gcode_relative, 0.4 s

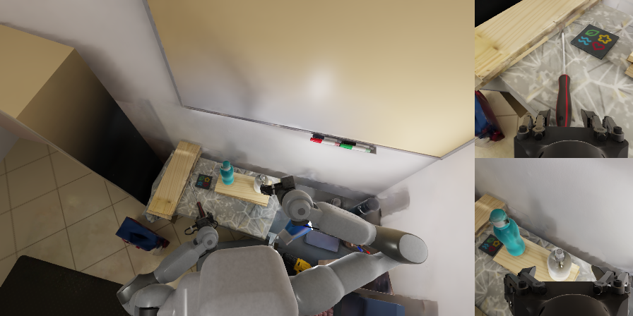R 417 -204 358, 56 10 -82, 17 -99 0, 89. L 379 149 36, 57 20 -80, 32 -95 0, 50. Camera 79 -35 1342, 43 -3 -90, -10 -100 -2

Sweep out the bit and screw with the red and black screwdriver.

T2 G91 G1 X9.2 Y2.0 Z-9.9 A-0.1 B-0.5 C-0.1 S47.2
